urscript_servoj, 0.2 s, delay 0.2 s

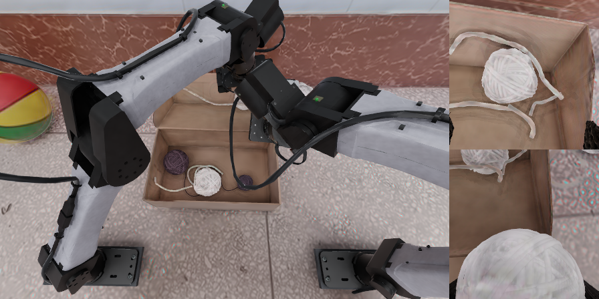R joints 46 92 68 -43 24 46, 304 -99 167, 53 -5 -85, -9 -100 0, 59. L joints -41 140 136 -61 -8 -42, 447 -47 154, 40 -17 -90, 0 -98 19, 91. Camera 50 5 588, 42 1 -91, 1 -100 -1
servoj([0.7971, 1.6114, 1.1859, -0.7547, 0.4217, 0.7950]) # right
rq_move(94) # right
servoj([-0.7150, 2.4407, 2.3652, -1.0614, -0.1317, -0.7371]) # left
rq_move(7) # left

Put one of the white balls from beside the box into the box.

servoj([0.9808, 1.7628, 1.2309, -0.7832, 0.5855, 1.0987]) # right
rq_move(106) # right
servoj([-0.6962, 2.4727, 2.3887, -1.0543, -0.1432, -0.7105]) # left
rq_move(5) # left
